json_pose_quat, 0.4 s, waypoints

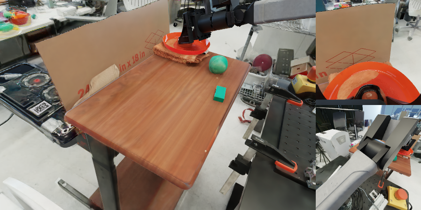R 695 -177 56, 87 -21 -44, -24 -97 -1, 56. Camera 382 508 351, 39 -66 -64, -82 -56 7
{"arm": {"position": [0.695, -0.177, 0.056], "rotation": [0.059, 0.843, -0.103, 0.525], "gripper": 0.056}}

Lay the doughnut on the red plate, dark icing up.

{"arm": {"rotation": [0.061, 0.844, -0.105, 0.522], "gripper": 0.068}}
